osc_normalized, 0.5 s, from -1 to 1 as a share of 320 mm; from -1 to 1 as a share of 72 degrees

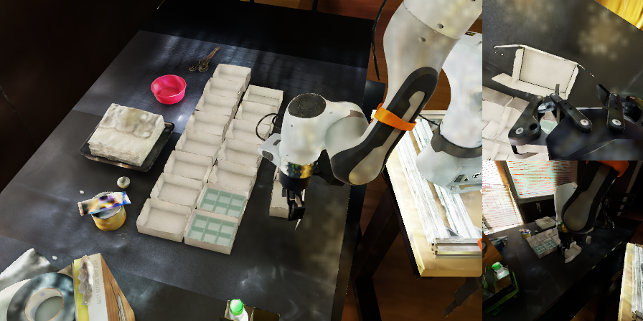R 449 143 67, 0 -1 -100, -13 99 -1, 70. Camera 580 717 916, -1 -65 -76, -100 1 0

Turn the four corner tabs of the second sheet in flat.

[-0.014, 0.014, -0.006, 0.002, 0.003, 0.114, -0.93]
